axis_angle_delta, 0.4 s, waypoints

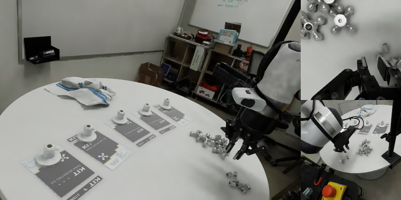R 378 -148 69, 8 -5 -100, -95 30 -9, 25. Camera 380 460 403, 43 -81 -41, -80 -55 25

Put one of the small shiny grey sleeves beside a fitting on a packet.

position: -3.5 -0.8 -1.7; rotation: 0.16 0.32 0.93 14.8; gripper: 2.6
